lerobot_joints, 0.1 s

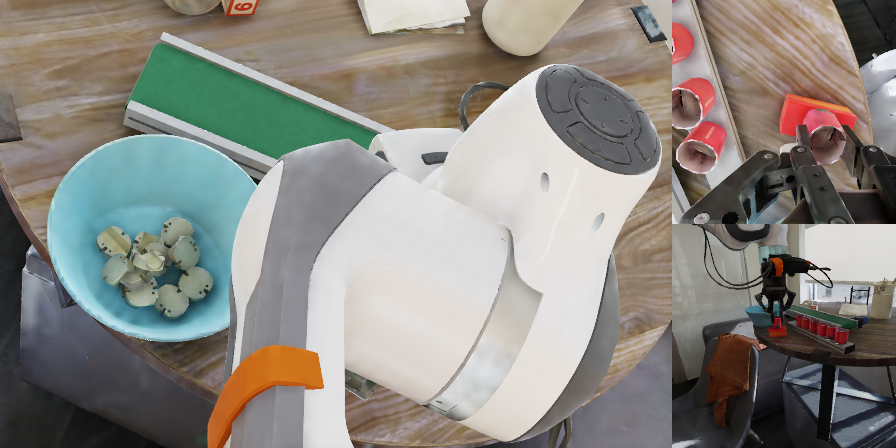R joints -3 2 -25 -113 1 114 -81, 497 -260 60, -2 -1 -100, -80 60 1, 28. Camera 298 0 711, 40 -34 -85, -14 -94 31
{"j1.pos": -3.4, "j2.pos": 1.8, "j3.pos": -24.6, "j4.pos": -112.8, "j5.pos": 1.1, "j6.pos": 114.2, "j7.pos": -80.8, "grip.pos": 32}

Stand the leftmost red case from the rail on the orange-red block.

{"j1.pos": -3.3, "j2.pos": 1.0, "j3.pos": -24.5, "j4.pos": -113.6, "j5.pos": 0.9, "j6.pos": 115.1, "j7.pos": -81.1, "grip.pos": 0}
